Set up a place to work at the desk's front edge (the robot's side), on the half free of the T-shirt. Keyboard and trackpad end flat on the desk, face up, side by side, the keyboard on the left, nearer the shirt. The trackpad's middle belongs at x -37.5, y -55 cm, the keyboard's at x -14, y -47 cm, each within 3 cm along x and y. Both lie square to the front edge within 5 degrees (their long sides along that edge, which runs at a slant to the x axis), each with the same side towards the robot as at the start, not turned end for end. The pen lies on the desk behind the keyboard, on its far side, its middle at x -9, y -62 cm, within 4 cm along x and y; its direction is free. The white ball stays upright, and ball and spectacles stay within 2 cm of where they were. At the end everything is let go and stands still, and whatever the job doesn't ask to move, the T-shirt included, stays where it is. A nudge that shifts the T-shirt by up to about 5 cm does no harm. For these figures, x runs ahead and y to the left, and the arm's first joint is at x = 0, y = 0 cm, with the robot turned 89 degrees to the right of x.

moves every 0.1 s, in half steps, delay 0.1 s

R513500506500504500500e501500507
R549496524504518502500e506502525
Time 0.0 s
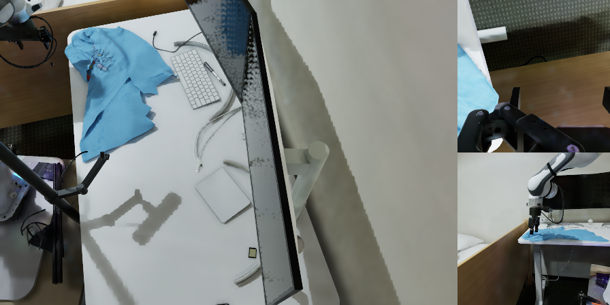C563 R310772500488599505401489489088e289665389

R609494546505540504500e514506553
R684490569508564506500e525514586
R760492579511584505500e538524618
R707498563507566503500e533522602
R749502554507574499500e544534617
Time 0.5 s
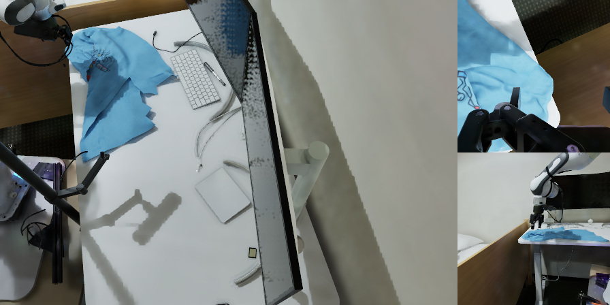C563 R336769506489598513403486518088e292666396

R794500540509588495500e559548626
R734498531509570495500e549540601
R785496504509578491500e565556609
R818490476511586486500e577570611
R748490483509566486500e564560589
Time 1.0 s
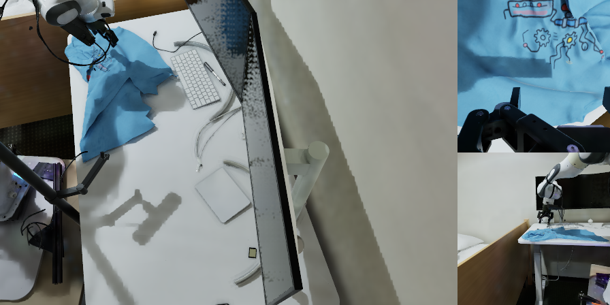C563 R384768508501597522422486561088e301672413

R772486456507568481500e575574588
R775482442507568477500e584584583
R708484461506552483500e566570565
R707482445505550480500e571576559
R691480446505546480500e570578552
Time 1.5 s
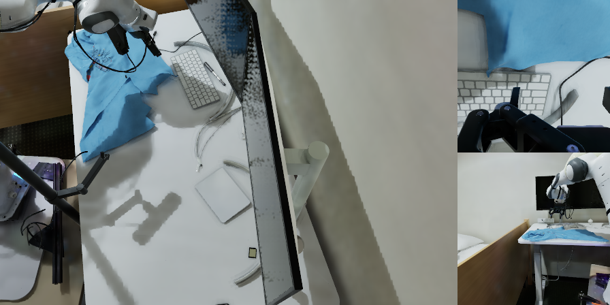C563 R432765495521595523452490587088e313682425

R675476447503542479500e565574545
R635482461502530483500e554562535
R583492485501518489500e535544524
R544498506501510494500
R522498515502506496500
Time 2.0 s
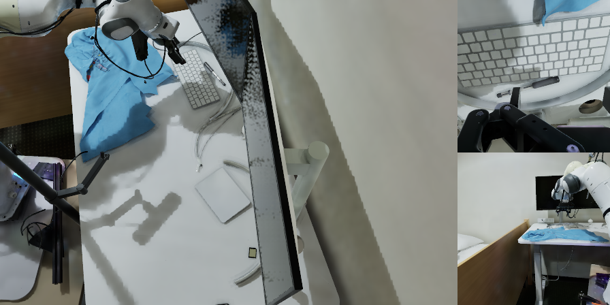C563 R456762484535592518470493595088e322691430

R514496513
R510494507
R509496504
R508498502
R505500503
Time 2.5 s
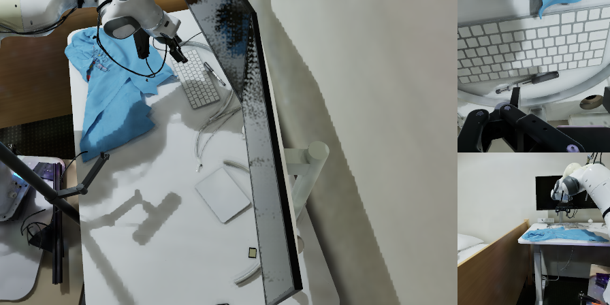C563 R458762486536592518472492596088e323693431

hold
hold
hold
hold
hold
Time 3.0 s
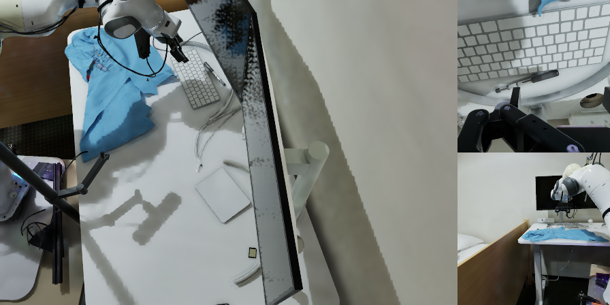C563 R458762486536591518472492596088e324694432

hold
R517508484504502497490
R533516469506504496490
R552526452508508493475
R564534442509508491483
R568538442509508491485
R566540445511506492478
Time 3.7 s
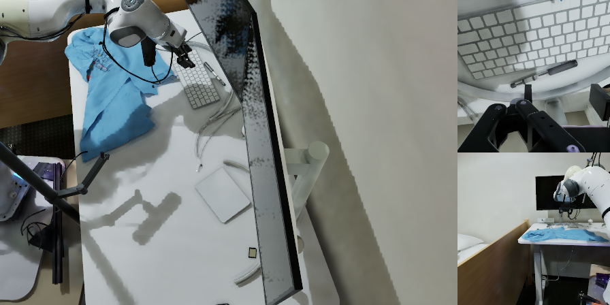C563 R466764479540590519479489597063e327696431

R567536448512506490483
R568532451512506490485
R570532452510506489478
R571532454510506489482
R573532455511506487485
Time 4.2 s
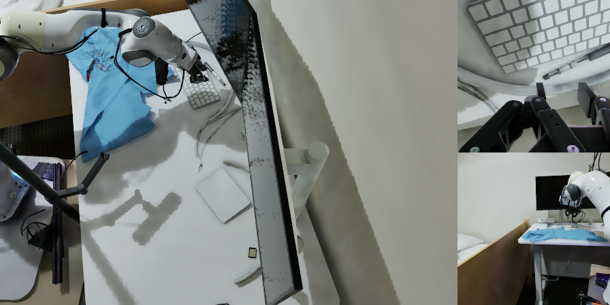C563 R479771467546586521486483598036e335701428

R572546470508504488476
R568554484506502492481
R561558498503498493481
R548544507503496493488
R538540514501496494492
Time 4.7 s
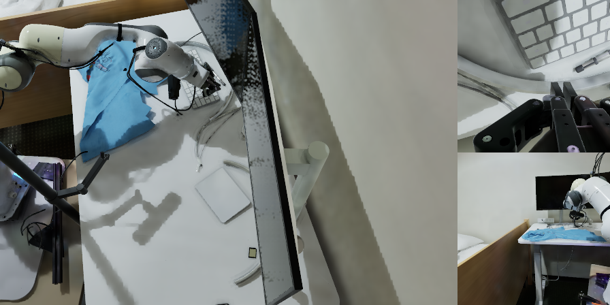C563 R490780459550583523491479597007e343709426

R528532516501496494494
R521528517500494496495
R517522515502496496500
R512518512
R509516509
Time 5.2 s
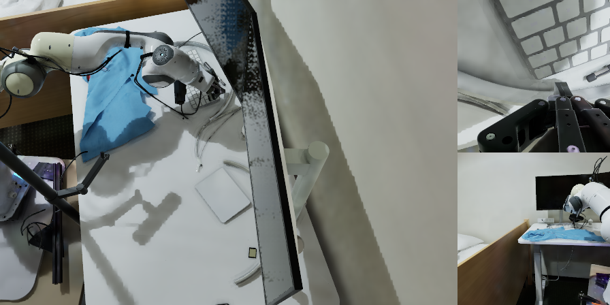C563 R494787461551583523490479597000e347716426

R507516508
R505516507
R505516507
R504512506
R502510505
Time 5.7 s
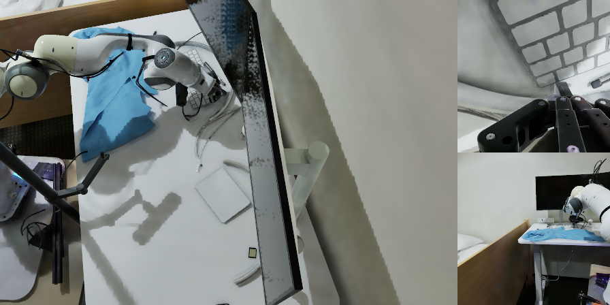C563 R495790461551583523491478597000e348718426

R502510505
R502510505
R500510504
R500510504
R498510504
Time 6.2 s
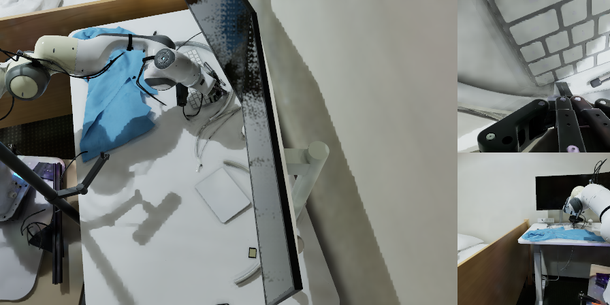C563 R495790461552582524490478597000e348719426

R497510501
R497510501
R496510500
R496510500
R496510500
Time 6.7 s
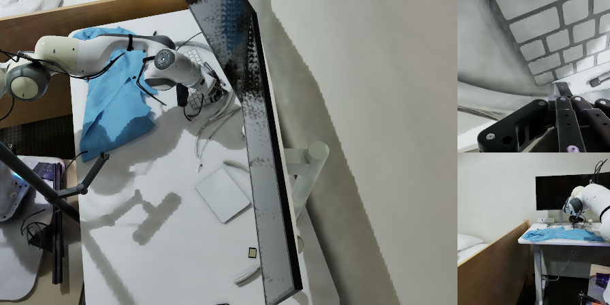C563 R495790462552582524489478597000e348719425

R496510500
R496510500
R487506496
R478502491
R469502485
R461502479
R450502474
R444502469
R438502468497500505500
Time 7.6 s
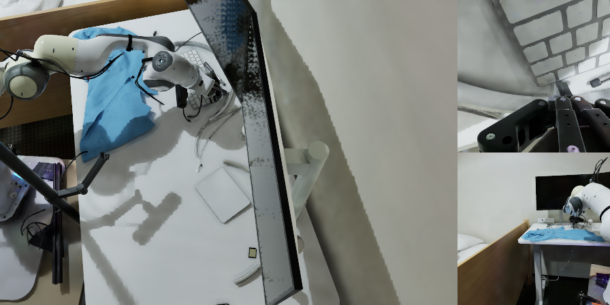C563 R495790461554580525488478597000e347717426

R433502468498500508500
R431502469498500508500
R431502469498500508500
R430502470499500506500
R427502471499502506500
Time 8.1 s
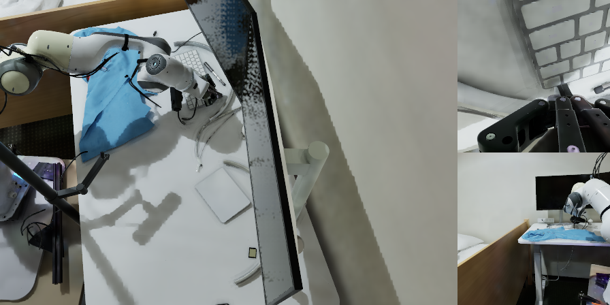C563 R490790457554580525487479597000e344711426

R426502473499502506500
R425502475500500509500
R427502480500500509500
R429502481500500509500
R436502485501500507500
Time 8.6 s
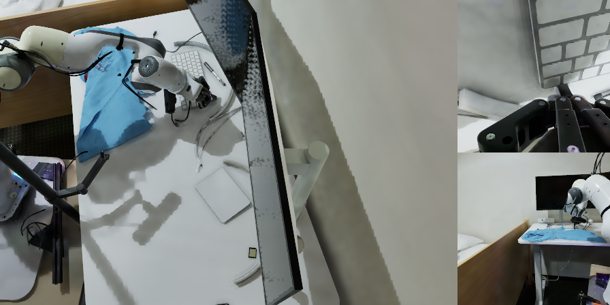C563 R485790455554581524488479597000e341706426

R442502487501500507500
R452478493501500507500
R460456496501500507500
R461452512509510513500
R461450526516520521500
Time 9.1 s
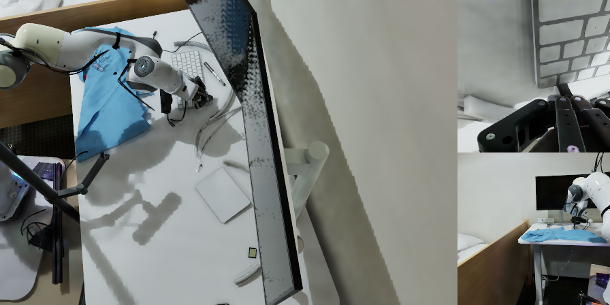C563 R481789455553581525488478597000e338703426

R459456538524530529500
R464462547526534533500
R468466551528538534500
R473468551528540534500
R477472551526540533500
